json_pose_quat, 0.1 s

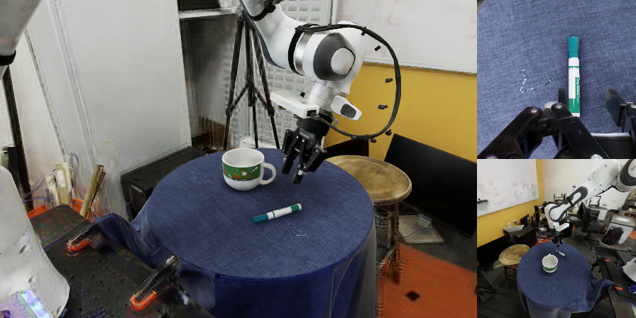R 552 -145 112, -35 19 -92, 47 88 0, 46. Camera -44 -475 501, 69 57 -46, 62 -78 -3
{"arm": {"position": [0.552, -0.145, 0.112], "rotation": [0.196, -0.239, -0.950, -0.051], "gripper": 0.046}}

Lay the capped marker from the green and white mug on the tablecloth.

{"arm": {"position": [0.552, -0.146, 0.112], "rotation": [0.195, -0.237, -0.950, -0.052]}}
